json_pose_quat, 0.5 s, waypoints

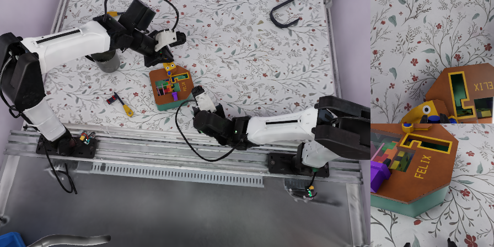R 165 -47 62, 69 43 -59, 55 -83 4, 32. L 304 64 136, 14 -63 -77, -98 -20 -2, 10. Camera -154 -21 854, 31 2 -95, 8 -100 1
{"right": {"position": [0.165, -0.047, 0.062], "rotation": [0.113, -0.850, -0.267, -0.439], "gripper": 0.032}, "left": {"position": [0.304, 0.064, 0.136], "rotation": [0.210, 0.725, -0.597, 0.270], "gripper": 0.010}}

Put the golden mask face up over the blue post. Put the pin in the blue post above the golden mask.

{"right": {"position": [0.166, -0.053, 0.066], "rotation": [0.166, -0.800, -0.206, -0.538], "gripper": 0.033}, "left": {"position": [0.299, 0.017, 0.112], "rotation": [0.156, 0.783, -0.565, 0.211], "gripper": 0.000}}
